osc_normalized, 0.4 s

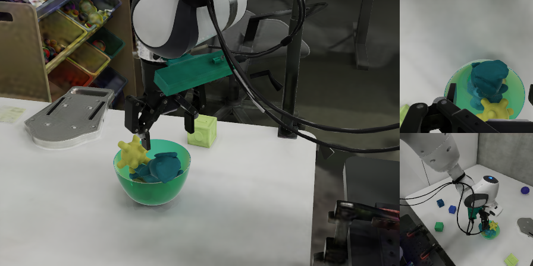R 515 -215 159, -1 -1 -100, 68 73 -2, 88. Camera 310 526 646, 17 -84 -52, -98 -20 0

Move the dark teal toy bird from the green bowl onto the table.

[0.011, -0.019, -0.039, 0.004, 0.004, -0.016, -1.00]
